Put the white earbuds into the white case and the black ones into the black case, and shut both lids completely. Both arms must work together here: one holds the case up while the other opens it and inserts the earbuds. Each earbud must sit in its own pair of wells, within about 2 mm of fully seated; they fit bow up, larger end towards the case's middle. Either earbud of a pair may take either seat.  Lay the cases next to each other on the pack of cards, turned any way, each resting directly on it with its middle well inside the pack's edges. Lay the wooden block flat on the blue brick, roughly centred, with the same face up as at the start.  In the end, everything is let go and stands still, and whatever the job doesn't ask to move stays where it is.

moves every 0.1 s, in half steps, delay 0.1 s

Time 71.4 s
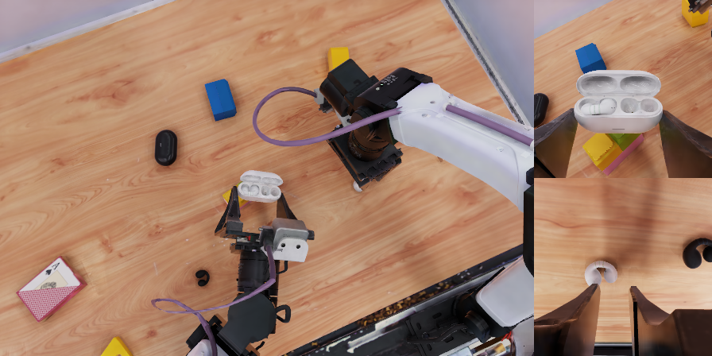C575 R544684299504600501585496553027 L498660289506499600596526494068

R482476494503496512500
R482476494502498510500
R486484493500498508500
R490492492
R492500492
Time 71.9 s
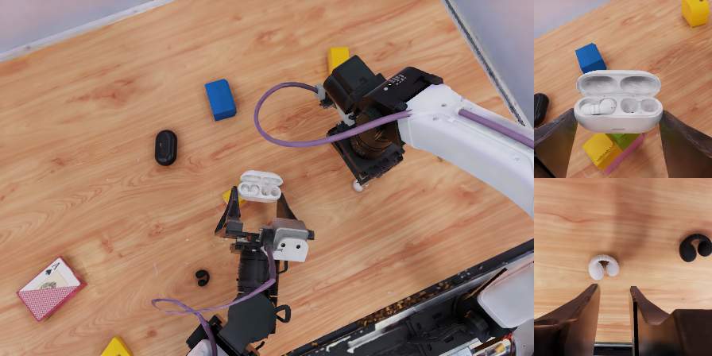C575 R543681300500600505585497553027 L498660289506499600596526494068

R494500493
R495500497
hold
hold
hold
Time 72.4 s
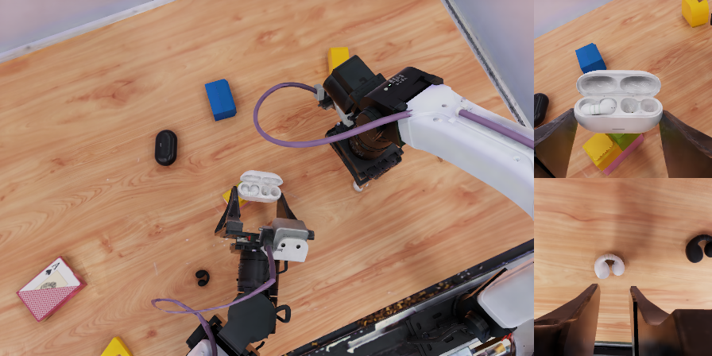C575 R542681299499600504585499553027 L498660289506499600596526494068

hold
hold
hold
hold
hold
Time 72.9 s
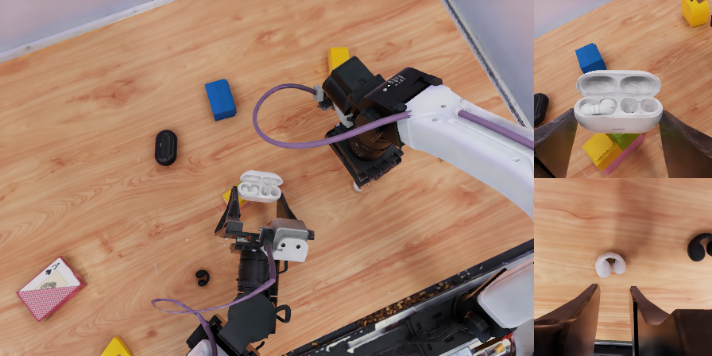C575 R542681299499600503584499554027 L498660289506499600596526494068

hold
hold
hold
hold
hold
hold
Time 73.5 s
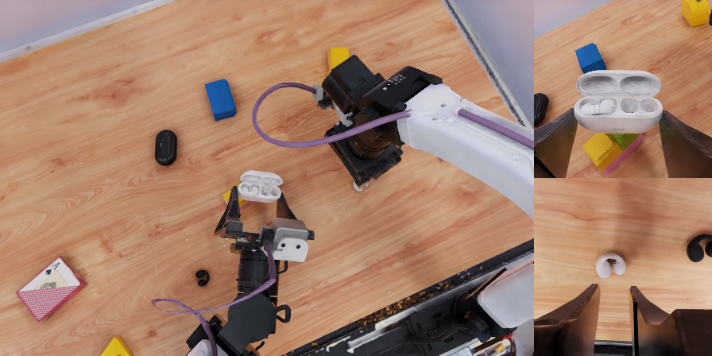C575 R542681299499600503584499554027 L498660289506499600596526494068

hold
hold
hold
R497506497500496500514
R494510493500494500514
R494520493500494500511
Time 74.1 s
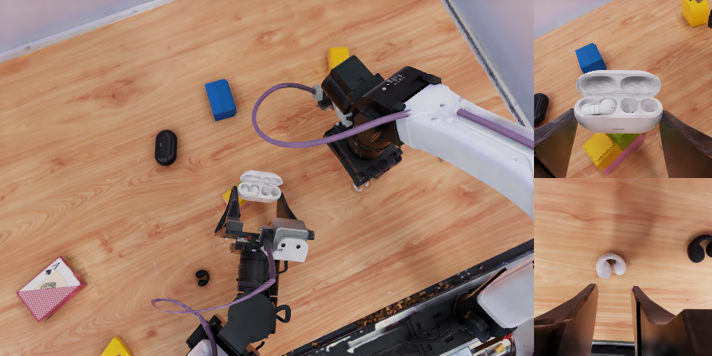C575 R542681299499600503584499554040 L498660289506499600596526494068

R497526497
R502530498
R505528497
R507528494
R507528494
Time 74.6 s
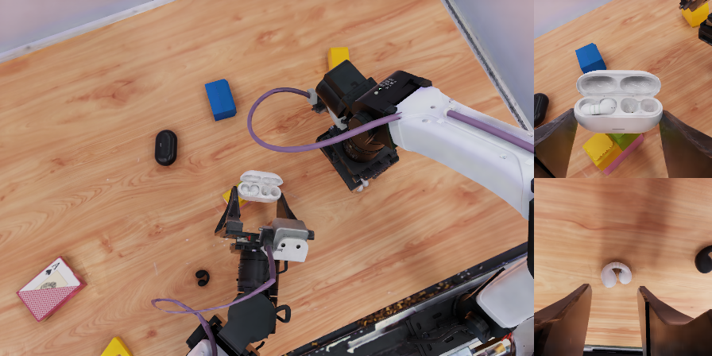C575 R541683299499600503583499555041 L498660289506499600596526494068

R507530494
R507530492
R507528492
R507522494
R507518494
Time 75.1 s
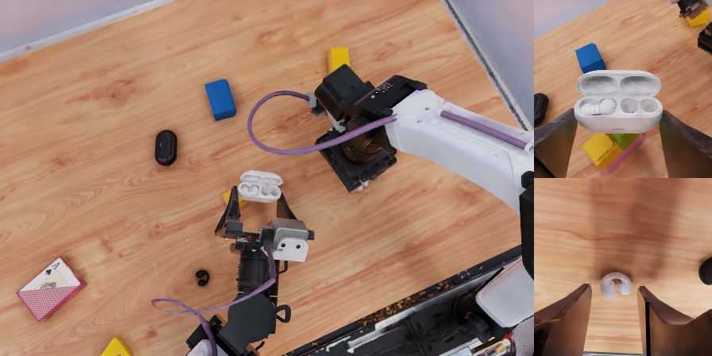C575 R541686299499600503583499555041 L498660289506499600596526494068

R508514492
R508514492
R510514490
R508510492
R503504497
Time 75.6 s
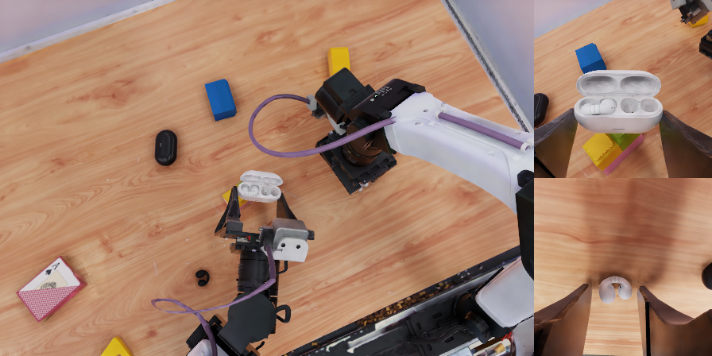C575 R542688298500600502583499556041 L498660289506499600596526494068

hold
hold
R500500500500500500495
R500500500500500500495
R500500502500500500492
R500500500500500500492
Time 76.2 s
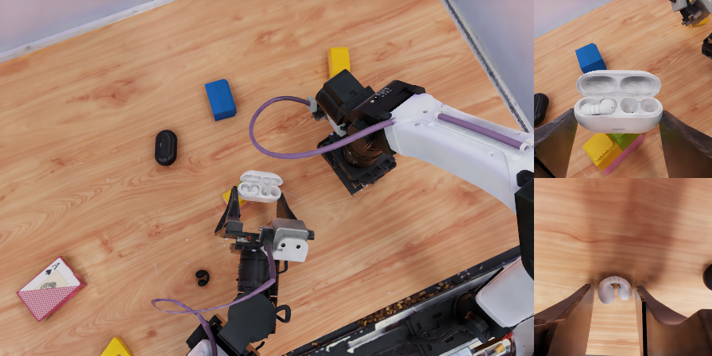C575 R542688298500600502583499556037 L498660289506499600596526494068

R500500500500500500492
R500500500500500500492
R500500500500502500492
R500500500500502500492
R500500500500502500492
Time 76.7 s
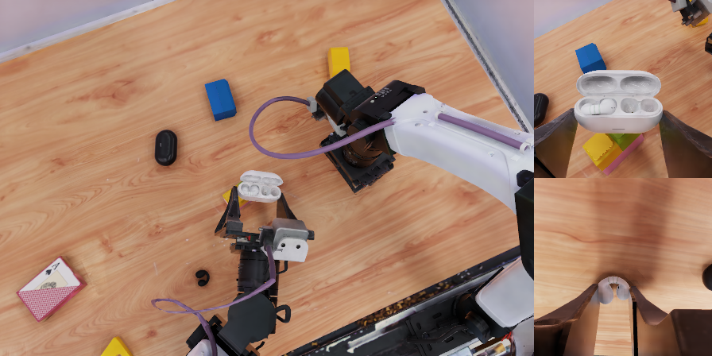C575 R542688298500600503583499556026 L498660289506499600596526494068

R500500500500500500495
R500500500500500500495
R500484500500500500506
R500468502
R478434503507512503500
R455402508514522507500
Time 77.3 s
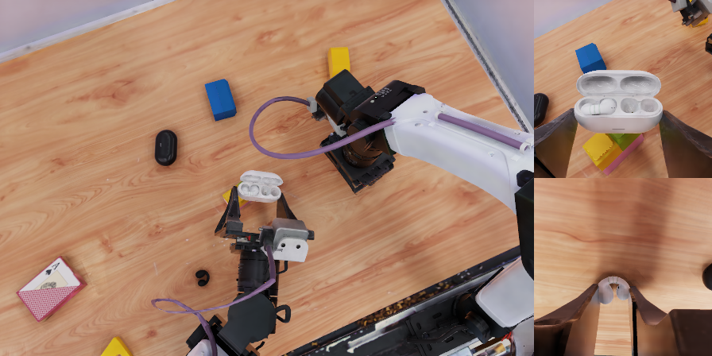C575 R542687298500600502583499556026 L498660289506499600596526494068

R426378510521532514500
R415370506526540517500
R420378497527548519500
R426386492524552517500
R431392486521554522500
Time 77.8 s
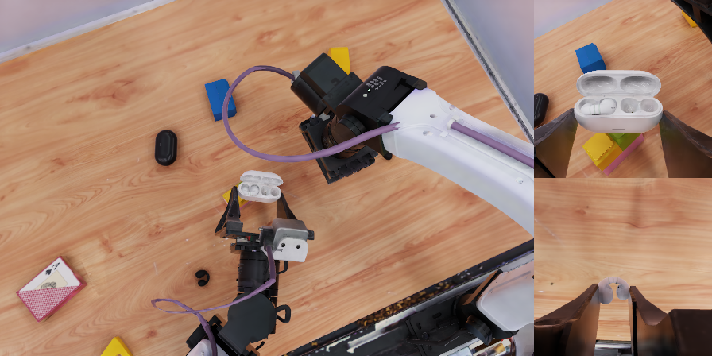C575 R526669298491599514591502541026 L498660289506499600596526494068

R432388488522554524500
R431388486521554530500
R431386484521554532500
R434402480517552533500
R443416482515548531500
